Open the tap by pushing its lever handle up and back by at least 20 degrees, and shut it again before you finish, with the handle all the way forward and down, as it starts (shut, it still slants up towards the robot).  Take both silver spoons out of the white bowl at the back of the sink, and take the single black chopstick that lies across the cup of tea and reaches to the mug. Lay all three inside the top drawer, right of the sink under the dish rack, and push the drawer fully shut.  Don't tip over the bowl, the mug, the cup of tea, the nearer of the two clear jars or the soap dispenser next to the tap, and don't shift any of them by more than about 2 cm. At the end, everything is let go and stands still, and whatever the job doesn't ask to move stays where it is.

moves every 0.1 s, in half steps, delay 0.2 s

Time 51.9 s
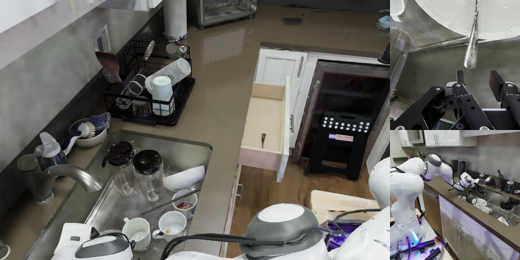C540 R414706378473564572422529444037e536618307

R474556557
R471554549
R471546537
R472540527496496503500
R476530517e489520555
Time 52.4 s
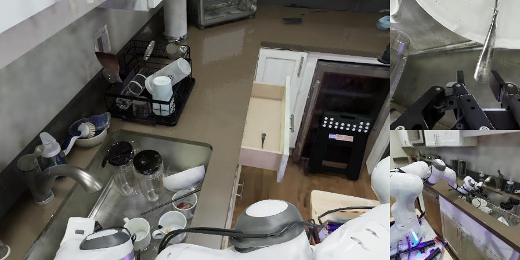C540 R412714389473563573422530445037e534625315

R481522510e492510547
R483514504
R488506500494500501500
R490502497494500501500
R495502495
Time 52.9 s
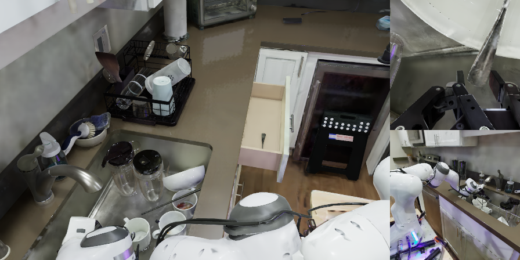C540 R410718392472562573422530445037e533629321

R497502496494500499463
R499504496494500499463
R498502498496500499467
R500498500496500499478
R500498500498500498480
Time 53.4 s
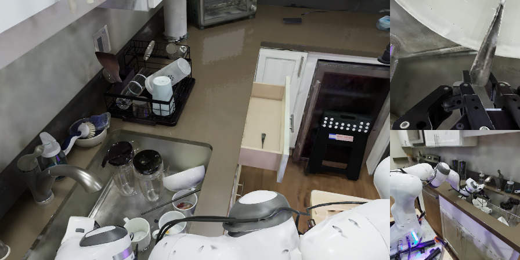C540 R409718391471563572422529444021e533629322

R502498500498500498480
R502498500498500498480
hold
hold
hold
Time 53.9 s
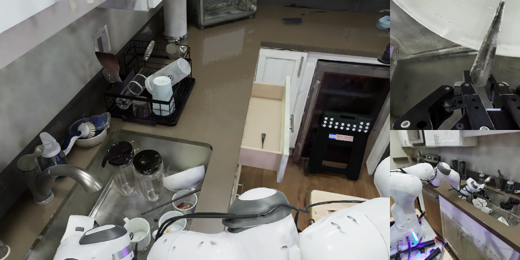C540 R409718392471564571422527444021e532628323

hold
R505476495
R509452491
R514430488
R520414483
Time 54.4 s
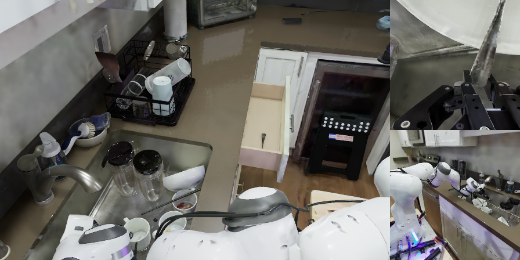C540 R408716391471564571423528443021e532626322

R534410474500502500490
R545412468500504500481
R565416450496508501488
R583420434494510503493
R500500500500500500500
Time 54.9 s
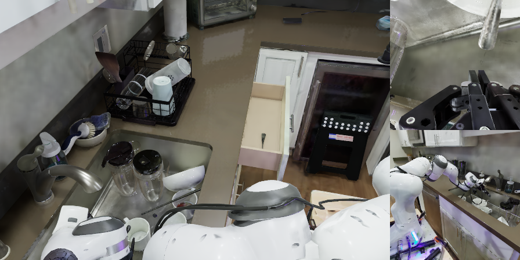C540 R411702386473565571422528444001e534615315

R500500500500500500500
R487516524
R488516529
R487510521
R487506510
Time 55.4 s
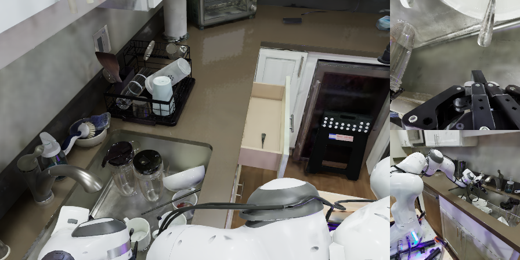C540 R414698383474567570422528445000e536608310

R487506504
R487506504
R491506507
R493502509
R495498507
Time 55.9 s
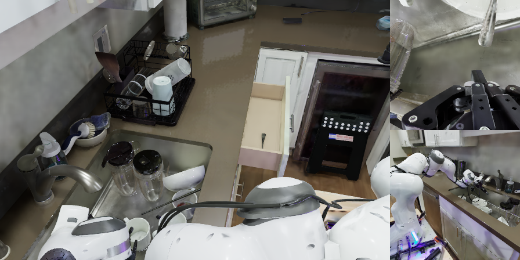C540 R413699383474567570422528444000e535609311

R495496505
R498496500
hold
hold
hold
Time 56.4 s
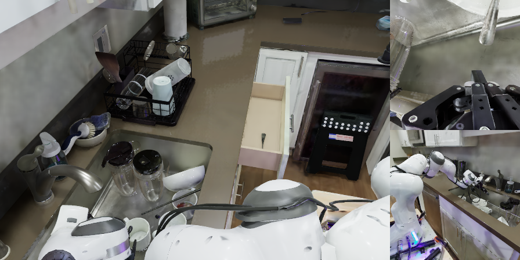C540 R412699384473566571422528444000e535611312

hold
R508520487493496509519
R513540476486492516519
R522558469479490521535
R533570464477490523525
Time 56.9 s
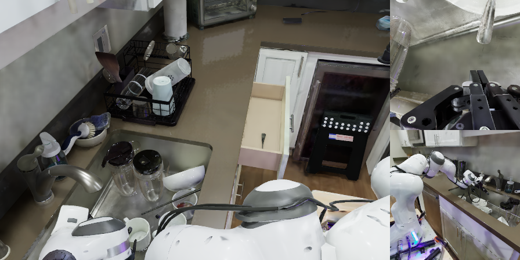C540 R411700383469566569422524443014e535611311

R532552472482494516516
R529530482487498508506
R522512489492500503500
R515502490494500501500
R513500490
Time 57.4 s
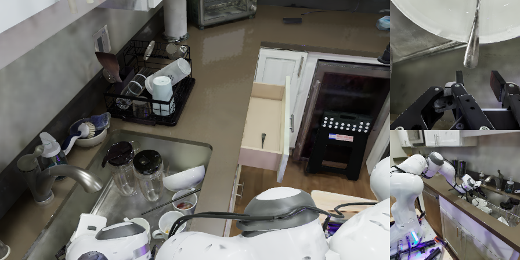C540 R414709380459567562423511437039e536612309

R513500492
R513498492
R511498493
R509496495
R504496497
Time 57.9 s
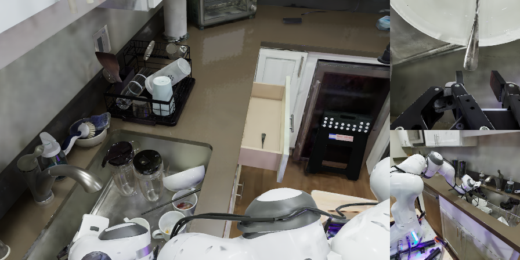C540 R415709379459568561423509437039e536611308

hold
hold
hold
hold
hold
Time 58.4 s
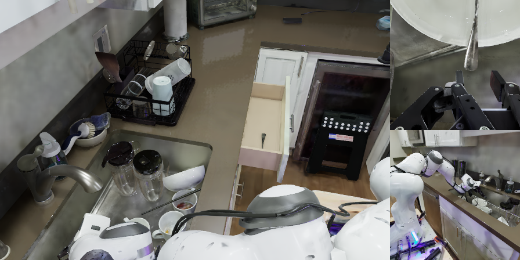C540 R416708378459569560422508438039e536609308

hold
hold
hold
hold
hold
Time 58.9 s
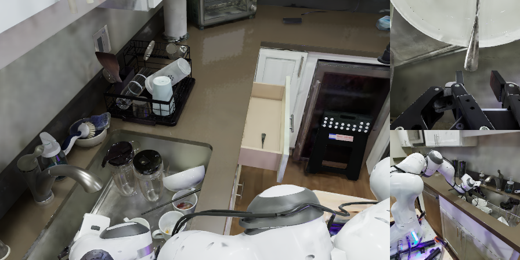C540 R416708378460569560423509437039e536610309

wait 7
R488522513
R480544526
R475556537
R472562543
R468560540
R467554534
R473542523
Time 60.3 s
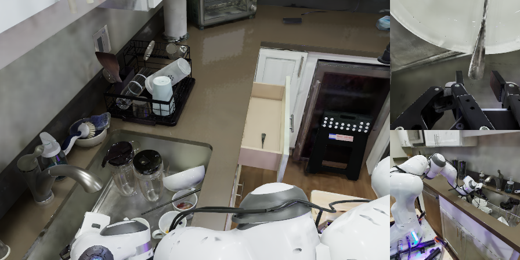C540 R413716384460570560422509437039e534615314

R478530515
R485520504
R490514499
R495510495
R499510496
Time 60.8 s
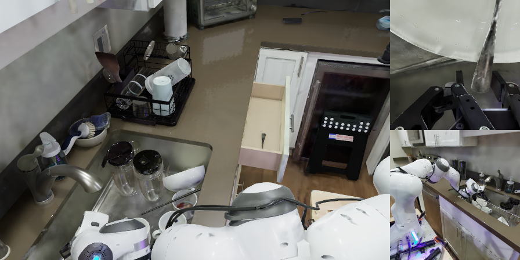C540 R410720388458569559423508436039e532621319

R500510498502504498461
R502510500502504498461
R500508500502502498466
R500504500500502500476
R500502502500502500479
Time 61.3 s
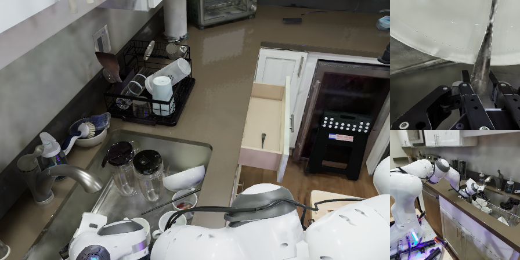C540 R410721387460569560423510437022e532622320

R500502502500502500479
R500502502500500500479
hold
hold
hold
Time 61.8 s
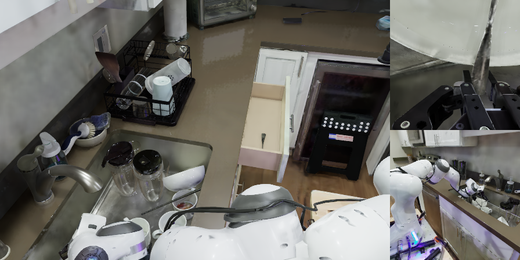C540 R409721387460569560422510438022e532622320

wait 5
R500488502
R499474504
R499450504
R500428502
R503408492
R510396485498500500490
R534390458494504497490
R555392435492506497490
R581396404489510494490
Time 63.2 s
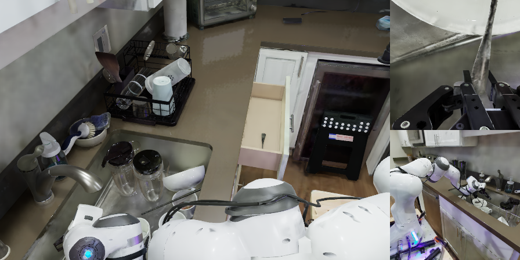C540 R407709389459568561422508438022e533616317

R602400382487514492490
R620402373485518492490
R630406370483520494490
R628416384483520494490
R622430399481518493490
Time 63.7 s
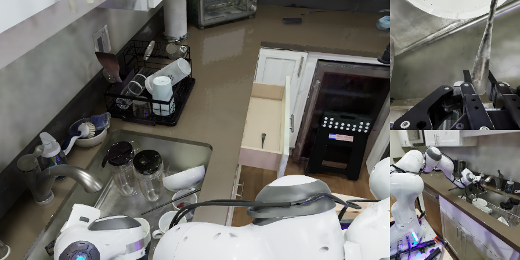C540 R415692371461569561419505442022e540600304

R599456434485514494490
R577476464487510494490
R558490486491508495490
R545498496493506495490
R537496495493504495490
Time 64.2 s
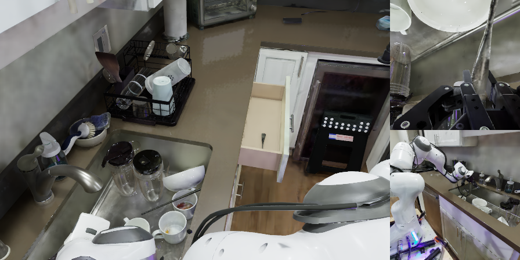C540 R425683359465572559416503446022e550587295

R534496488493504495490
R530494486493504495490
R522494485494502497490
R514494488
R507498495
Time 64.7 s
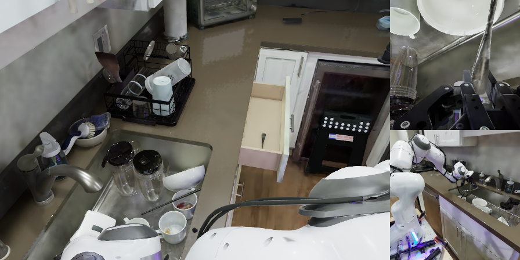C540 R429683359467574559415503448022e551585295

hold
R497502504
R493502505
R493502505
R493500505
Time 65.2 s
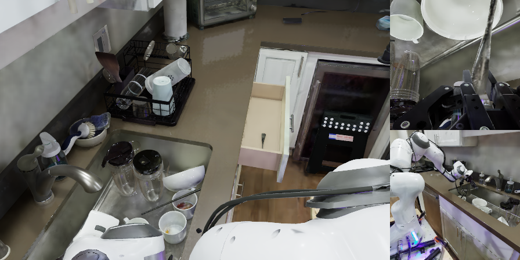C540 R431683358468575557415503448022e552582295

R493500505
R494500503
R492502501
R492502501
R492500499
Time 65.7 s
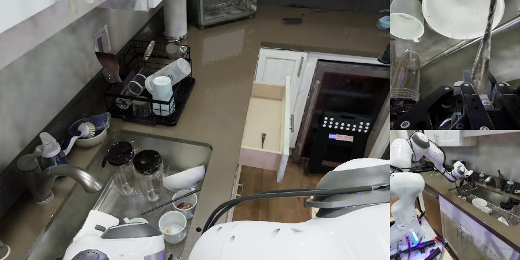C540 R431683358468575558415503448022e552582295

R494500501
R494500501
R496502501
R498502502
hold
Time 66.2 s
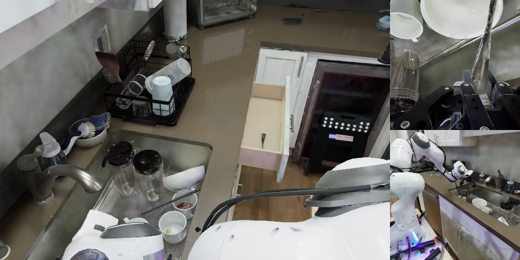C540 R430683358467575558415503448022e552582295

hold
hold
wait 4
R526490518498502500490
R552482533
R599468557496506497490
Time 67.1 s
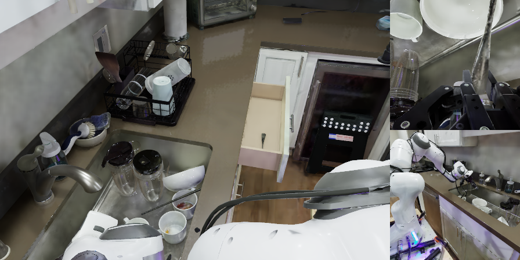C540 R430683358467575558415503448022e553582295

R640456571494508497490
R672448575491508495490
R690446574487506494490
R698454573483506492490
R700462571481506491490
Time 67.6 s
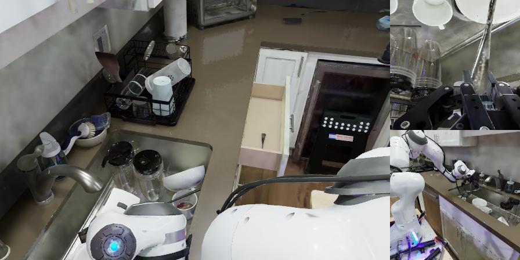C540 R447675375471572563411504454022e558574295

R696474574479508491490
R690484575477508491490
R681496582475510491490
R674504588475510491490
R663512592473512492490
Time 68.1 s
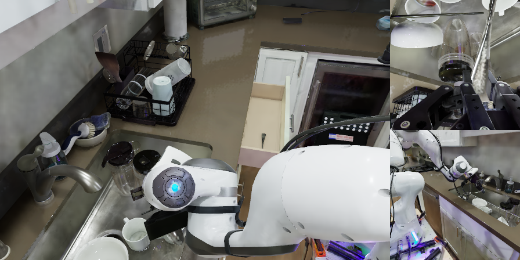C540 R478665396480575563407506464022e570559300

R655518597473514492490
R646526600473516494490
R637530607473516494490
R632534612473518494490
R628532616473518494490
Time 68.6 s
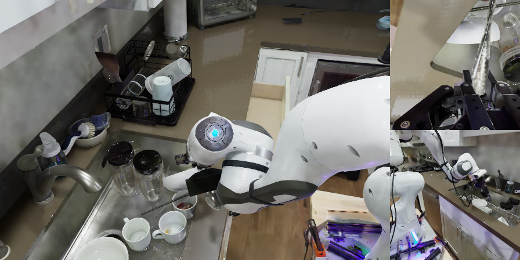C540 R506665420494581559403509478022e574551313

R624532617472520496490
R618532616474520497490e513476631
R612530618474520497490e511484633
R607528621474520497490
R603528623476520497490
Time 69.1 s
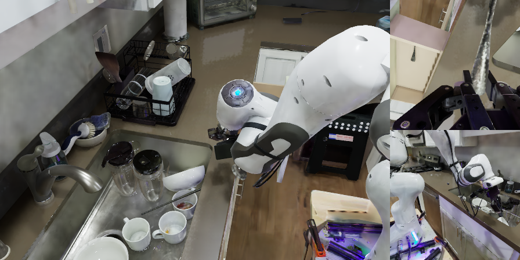C540 R532668447507585552401512494022e573548333

R601528624476520499490
R598528626478520499490
R598530626480520499490
R598534630482520496490
R599542634483520494490
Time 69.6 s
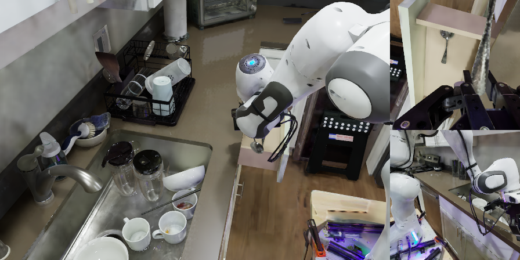C540 R555672473517590541401514508022e571551355

R595554638483518492490
R590564643485518492490
R575584647487512492490
R561600651489508494490
R540622642490504497490
